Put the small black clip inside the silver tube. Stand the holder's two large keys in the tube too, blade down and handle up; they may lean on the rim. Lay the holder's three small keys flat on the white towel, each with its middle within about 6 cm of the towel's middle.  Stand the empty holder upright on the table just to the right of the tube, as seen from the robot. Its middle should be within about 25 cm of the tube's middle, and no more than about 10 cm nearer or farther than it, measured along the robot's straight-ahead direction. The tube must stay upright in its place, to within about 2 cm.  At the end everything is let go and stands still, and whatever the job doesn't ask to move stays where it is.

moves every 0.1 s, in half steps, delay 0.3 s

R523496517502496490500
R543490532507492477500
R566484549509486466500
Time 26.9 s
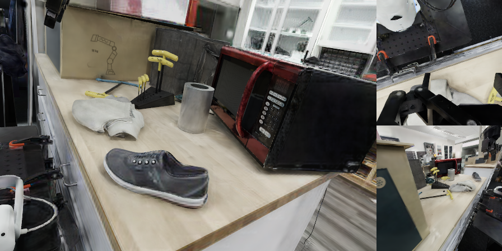C522 R408515411466594503469486594087e337443335

R577480555508484460500
R561484544506486469500
R563484545506484469500
R572484548507484465500
R560488540506486471500
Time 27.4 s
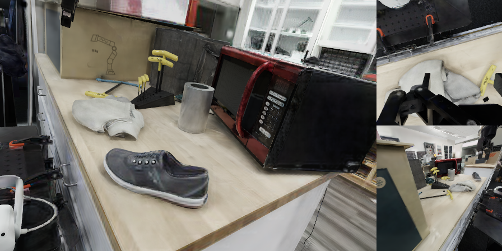C522 R417512419482598507463487592087e337443336

R563486543507484469500
R568484549507482465500
R558486540506486471500
R556486540506486471500
R556486540506486471500
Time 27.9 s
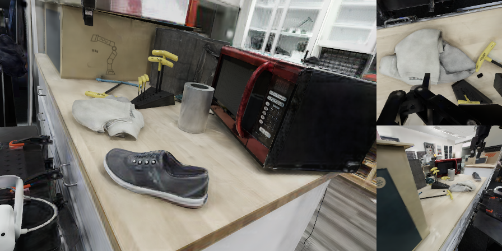C522 R428510427501599512454490588087e339442337

R556486540506486471500
R541492528503488477500
R536494523501490482500
R533496519501490482500
R531496520502492484500
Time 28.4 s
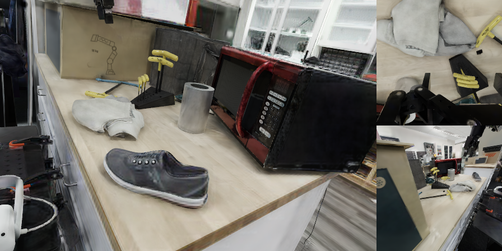C522 R438507434516597517447494585087e340441339

R529496516502492484500
R524498515502492486500
R524500511502492486500
R522500509500494488500
R522502509500494488500
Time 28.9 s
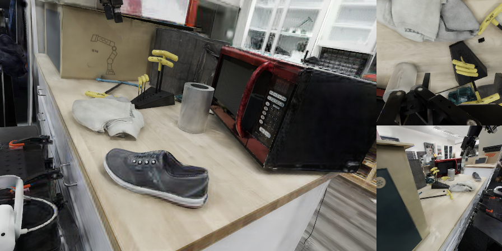C522 R442506438523595519444497583087e341440340

R519502505501494490500
R514504502499494492500
R510506499499496492500
R508506497499496494500
R508504497499498494500
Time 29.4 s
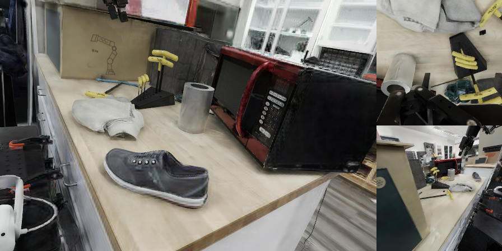C522 R445505440527594521442498582087e342439341

R505504495499498494500
R505504495
R503504495
R501500494
R501498494
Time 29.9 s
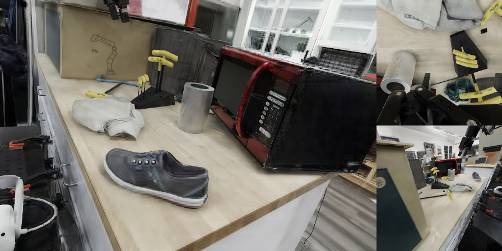C522 R446505441529593521441499581087e342439341

R501496496
R499496496
hold
hold
hold
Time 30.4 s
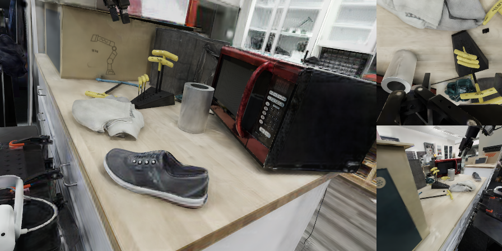C522 R446506440530593521441500581087e341439341

hold
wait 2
R498528514497504507500
R496554527494508511500
R496556531494510511500
R498570543494514513500
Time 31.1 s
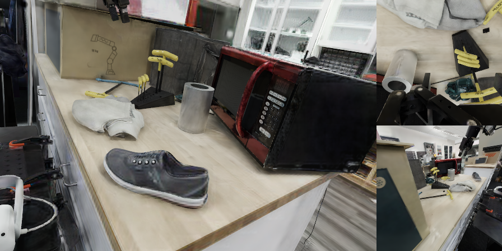C522 R446506440530593521441501581087e341439342

R499578551496518515500
R498586555494520517500
R501566546496516515500
R501566550496516515460
R502566554496518517460
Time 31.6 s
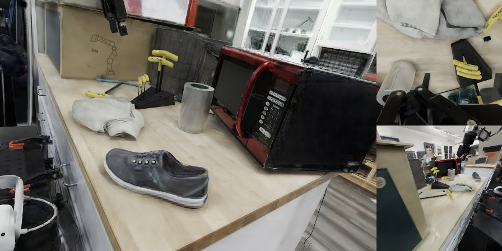C522 R444516443526595515445502583087e345437347

R501574561496520517460
R502560554496516515460
R506566556496518515460
R510570557494518515466
R513580559494520515475
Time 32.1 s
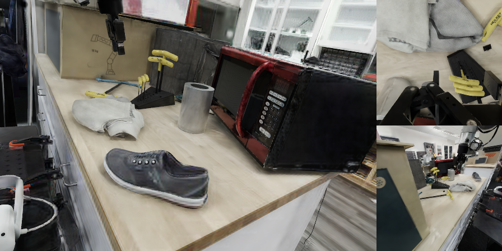C522 R443530449520598510451501587061e354433356

R514562551496516513485
R521564549503512495495
R529562546513510476500
R530566540517508465500
R520566529517506467500
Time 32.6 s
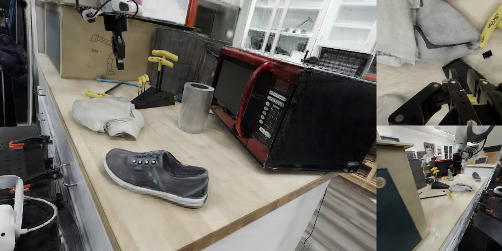C522 R443542455514599506457501590021e365432365

R515560520514506472500
R510540515512506484500
R512532514510506486500
R513526516510506488500
R513524516510506488500
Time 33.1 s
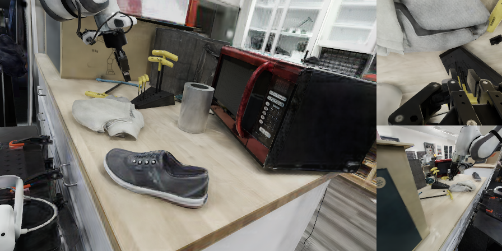C522 R449553460534593513458503591022e371432370

R509526517511506492500
R509524517511506492500
R509522517511506494500
R511520519511506494500
R511514521511506494500
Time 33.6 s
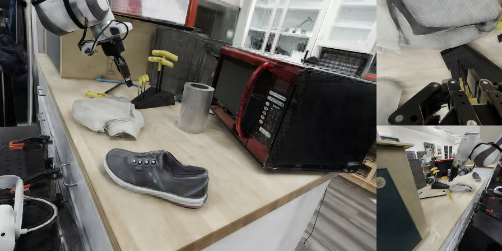C522 R452557461543589516458504591022e375432373

R511508523510506499500
R510502525508506501500
R508498525506506501500
R507496523506506501500
R507498519506506501500
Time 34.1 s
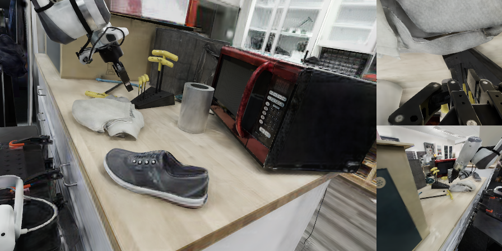C522 R452561460547586518459503591022e378433374

R506500515504504501500
R505502509
R505502503
hold
hold
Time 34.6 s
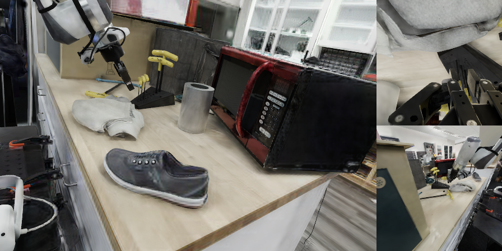C522 R453560463547586520460501592022e380433375

R499500496
R499498496
R499498496
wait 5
R505506503
R509514509
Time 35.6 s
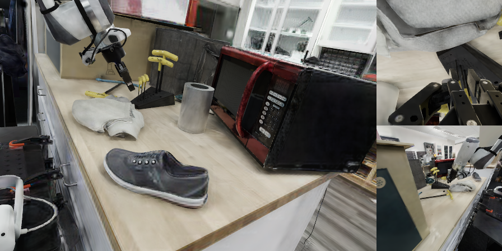C522 R453561464547586520461500592022e382433375

R514520512
R514522516
R513524516
R513526516
R514526514
R514528514
